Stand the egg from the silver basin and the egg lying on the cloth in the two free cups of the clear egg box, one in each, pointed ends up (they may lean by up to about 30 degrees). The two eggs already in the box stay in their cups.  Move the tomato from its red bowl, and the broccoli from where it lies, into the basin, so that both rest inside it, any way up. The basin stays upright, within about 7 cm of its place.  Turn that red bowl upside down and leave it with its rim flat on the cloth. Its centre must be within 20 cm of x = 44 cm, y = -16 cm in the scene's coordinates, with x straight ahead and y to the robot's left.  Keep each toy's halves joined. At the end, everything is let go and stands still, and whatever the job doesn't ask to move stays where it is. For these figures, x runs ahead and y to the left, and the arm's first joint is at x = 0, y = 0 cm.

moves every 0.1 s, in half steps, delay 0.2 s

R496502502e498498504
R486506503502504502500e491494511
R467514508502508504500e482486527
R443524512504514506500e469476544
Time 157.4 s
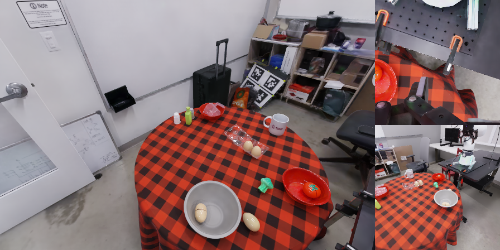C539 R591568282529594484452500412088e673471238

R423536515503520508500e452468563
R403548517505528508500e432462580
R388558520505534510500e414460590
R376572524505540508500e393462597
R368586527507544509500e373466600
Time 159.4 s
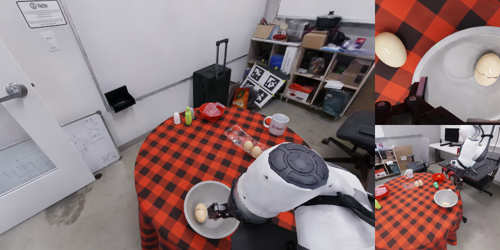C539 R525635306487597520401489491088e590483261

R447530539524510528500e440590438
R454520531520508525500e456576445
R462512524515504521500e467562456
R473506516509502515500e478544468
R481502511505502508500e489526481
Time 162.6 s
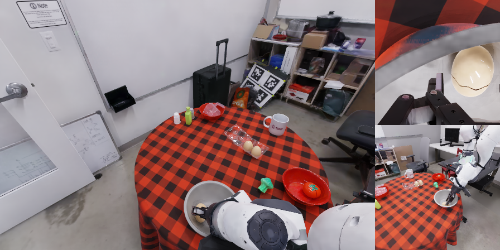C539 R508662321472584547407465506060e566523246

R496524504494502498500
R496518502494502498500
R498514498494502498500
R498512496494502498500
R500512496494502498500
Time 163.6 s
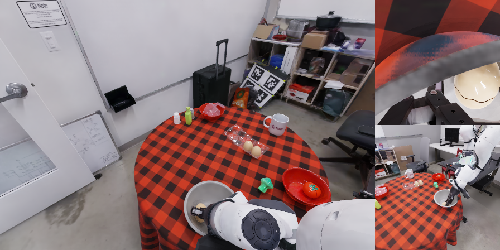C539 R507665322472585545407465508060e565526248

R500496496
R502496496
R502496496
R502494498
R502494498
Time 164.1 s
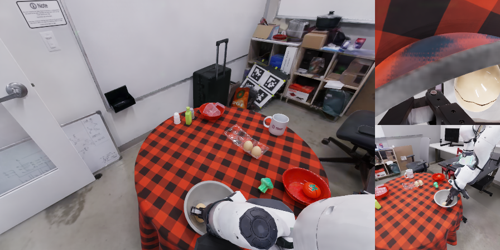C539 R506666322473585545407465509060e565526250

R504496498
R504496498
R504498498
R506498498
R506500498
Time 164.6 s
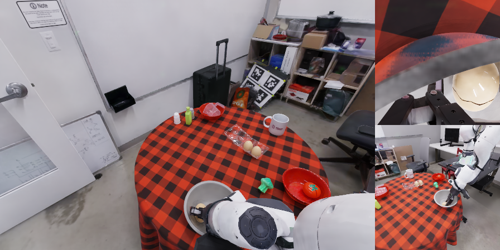C539 R506666322473585544406466508060e565525250

R504500500
hold
hold
hold
R498500500502500500460
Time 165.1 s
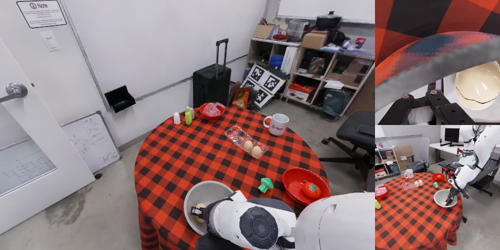C539 R507666322473585544406466509060e565525250

R498500500502500500460
R498500500502500500460
R498500500502500500460
R498500500502500500460
R498500500502500500460
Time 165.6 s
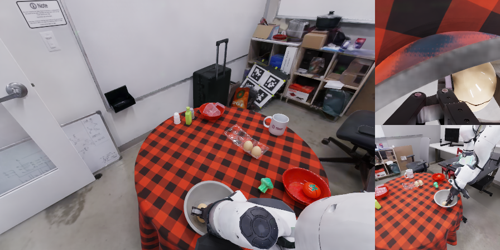C539 R507666322473585544406466509043e565525250

R500500500502500500460
hold
hold
R502500506
R501500508
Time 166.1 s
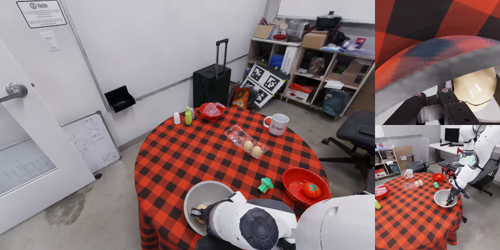C539 R507666321473585544406466508043e565525249

R502462506494504504490
R502424504488508505490
R502382502479510509490
R506350500473512510490
R527366514469512510490
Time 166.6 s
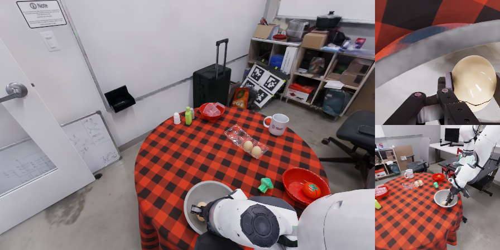C539 R506662323472585545407465510043e567521251

R546392527467510510490
R558422538469508510490
R565452549473506508490
R562470554477504510490
R558482556479504511490
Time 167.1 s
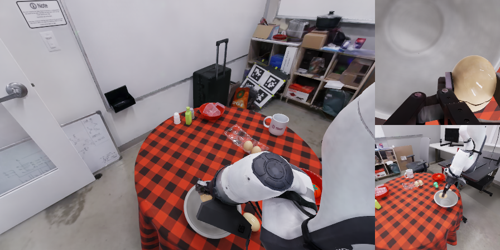C539 R512644330471589535411462524043e576500268

R537484539485500511490
R535484542485502513490
R535484546485502513490
R542486555483504513490
R533484546489502513490
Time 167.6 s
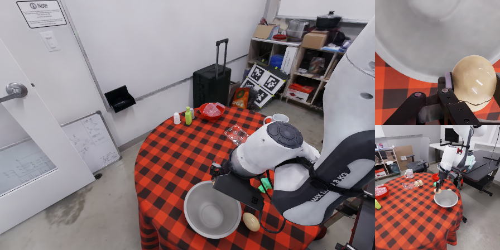C539 R523643340471592527413463532043e584495287

R537482553489504513490
R536484555487504513490
R542484559485504513490
R533484552489504511490
R536486563489506511490
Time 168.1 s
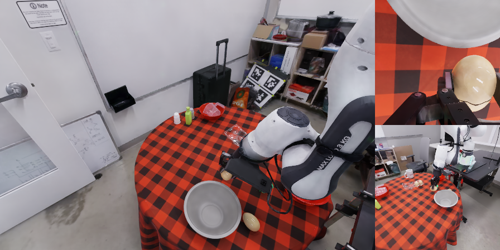C539 R533644350467593519416462538043e597494305

R536490565487506509490
R539494571485506511490
R528494564489504509490
R531498570489506511490
R531502572487506511490
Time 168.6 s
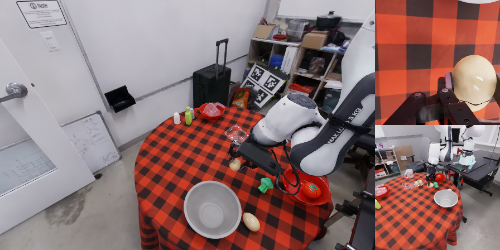C539 R543643359465593512419463545043e615495319

R535502579485506513490
R525500570491506513490
R529500576491506515490
R531502576489508513490
R536500585487508515490
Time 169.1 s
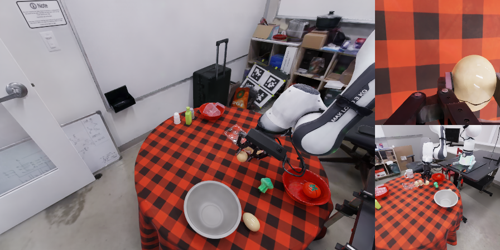C539 R553644370462592506421465551043e635499329

R525496576491508513490
R531496580491508513490
R534496583489510513490
R540496591487510515490
R529494580491510513490
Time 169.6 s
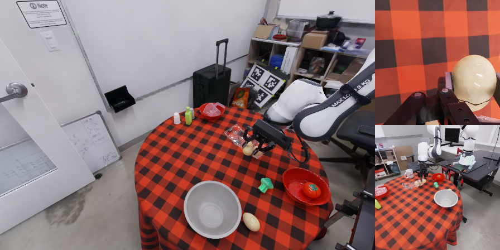C539 R561645379460591500424466556043e652507334

R534494583491510515490
R538496585489512515490
R542496589487512515490
R534494583489512513490
R533494576491512513490
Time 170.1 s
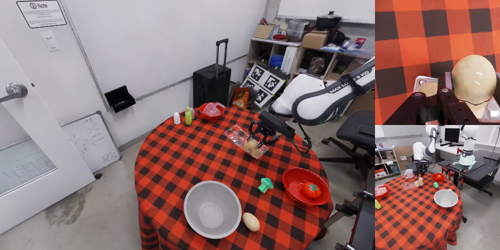C539 R569646388457590495427468560043e663513335

R527494570493510512490
R524492566493510512490
R522490562495510510490
R520490556495508510490
R521490550497508508490
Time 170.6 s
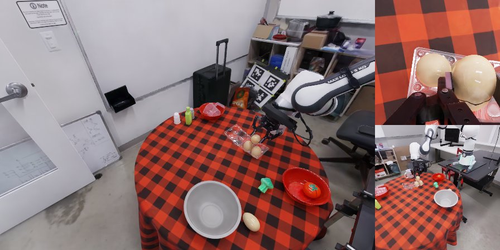C539 R576647398453588490431470565043e669520335

R519490547497508508490
R519490545497508508490
R519490543497508508490
R519490543497508508490
R517490539499508508490
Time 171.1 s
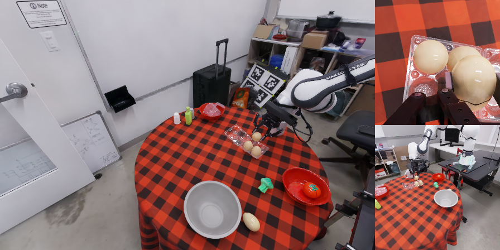C539 R578647402452587488432471567043e671523336

R514490535499508508490
R510490531502508506490
R508488529502506506490
R508488529502506506490
R510488529502506506490
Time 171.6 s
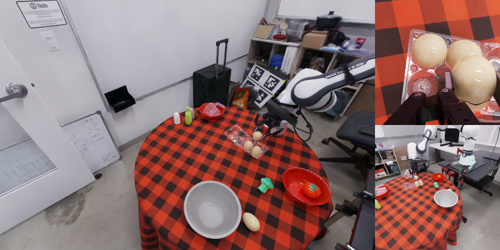C539 R580648404451586488432471568043e671524336

R510490525502506504490
R507494517
R502498506
hold
R496502498
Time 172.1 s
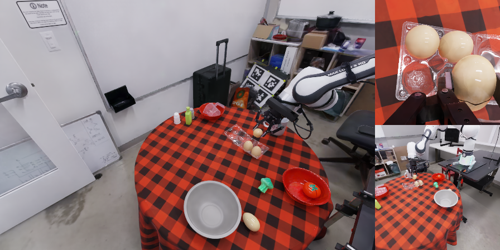C539 R581646407449585490435469569043e673525335

hold
hold
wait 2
R502500502488504505490
R502500502477510510490
R501500508467514516490
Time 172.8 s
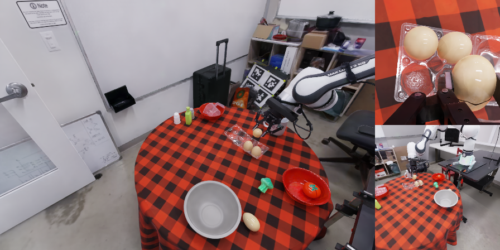C539 R581646407448585489435469570043e674526336

R501500512462518522490
R503502514460520523490
R501504514458522525490
R501504514456522527490
R499504514456524527490
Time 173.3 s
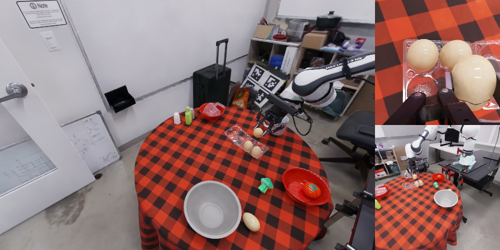C539 R581645407440576477444480581043e674532336

R495514514458522523490
R491522513460522521490
R485538509471518514490
R481546507481512507490
R480548505488508501490e467536512
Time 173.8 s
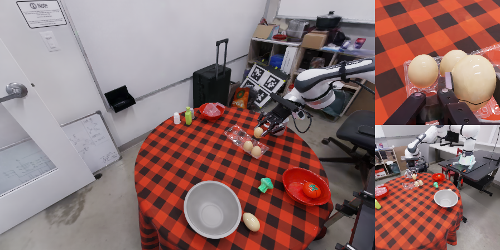C539 R582647408426559467455494589043e675543337

R482538503492504499490e465520512
R490536503494502496490
R498532504
R504530502
R506532500
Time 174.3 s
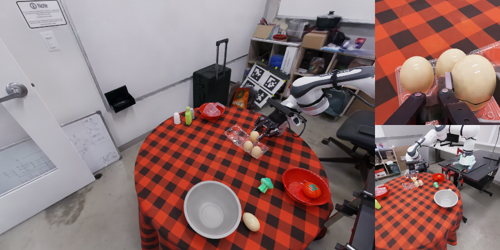C539 R578653408423554467459498591043e672550338

R506534498
R506534498e475502508
R504528498e475496508
R506522498
R508514499
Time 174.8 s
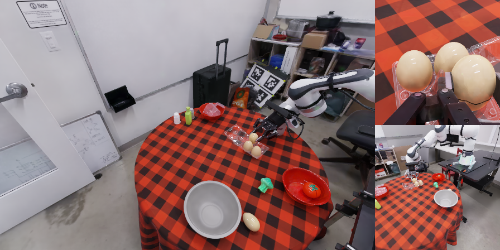C539 R578656408423554467460498591043e670552339

R510510499500498494490
R512510499500500494490
R512510497500500494490
R510508497
R506504498
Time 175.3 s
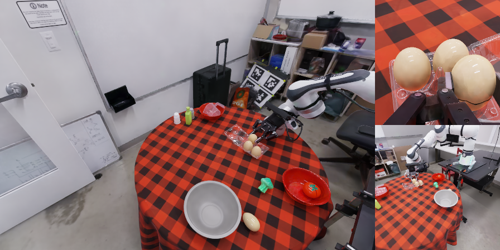C539 R577657408422554467460498592043e668552339

hold
hold
hold
hold
hold
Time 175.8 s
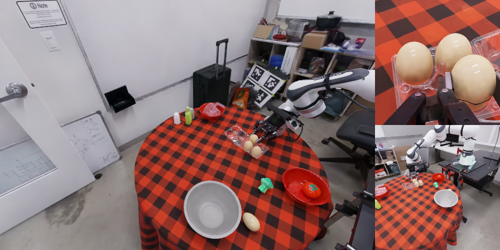C539 R578658408424556467459498591043e667551339

hold
hold
hold
hold
hold
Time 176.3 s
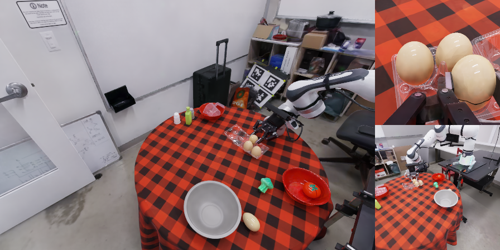C539 R578659408424556467459498591043e667551340

R502496500
R502496500
hold
hold
hold
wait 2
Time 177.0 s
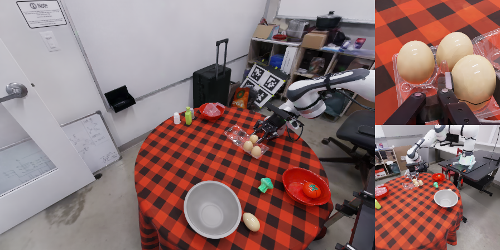C539 R579659408424556467460498591043e668551339

R498498502498500500514
R498498502498500500510
R498498502498500500510
R498500502498500500505
hold
hold
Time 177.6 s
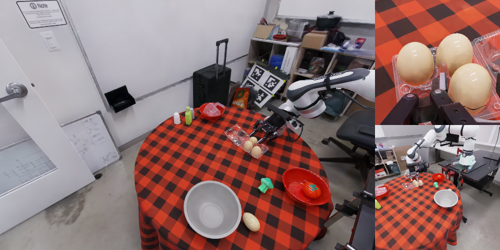C539 R578658408424556467460498591054e668551339

hold
hold
hold
hold
hold
R514468507
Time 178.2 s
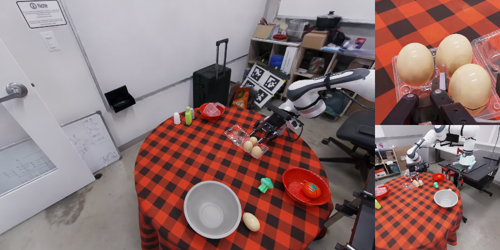C539 R578658408424556467460499592054e668550339

R529432514
R531388512
R534356508
R526338496
R519336481
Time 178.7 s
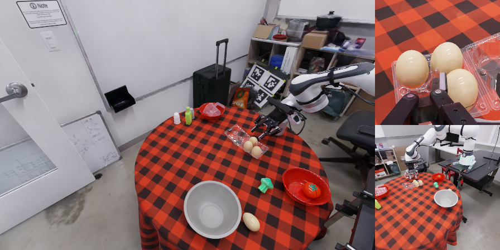C539 R580649411423555467460499592054e669546339

R514386473e524392478
R512438469e513424483
R510482471
R512504475
R511510481
